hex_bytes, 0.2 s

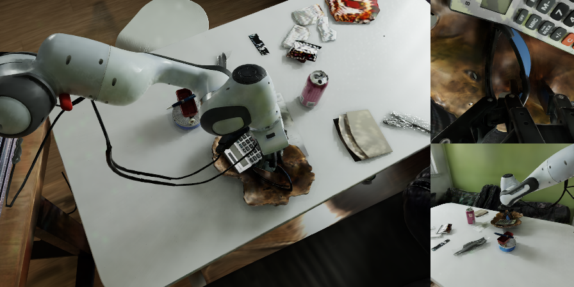R 178 838 355, 31 93 -20, 51 2 86, 29. Camera 897, 0 89 45, 100 0 0

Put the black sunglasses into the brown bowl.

8157D7627800800800AE1
